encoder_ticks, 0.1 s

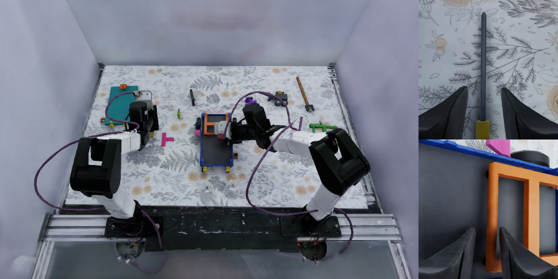R joints 34 96 50 10 -34 -54, 325 -4 83, 25 83 -50, 89 1 46, 21. L joints -5 93 40 20 -5 -3, 415 283 58, 85 2 -53, 3 -100 0, 29. Camera -194 36 937, 50 1 -86, 0 -100 -1
2436,3145,2615,2167,1666,1435,21,1987,3102,2504,2276,1988,2009,29

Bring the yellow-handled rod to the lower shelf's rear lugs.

2426,3098,2637,2111,1667,1428,22,1987,3102,2504,2276,1988,2009,30
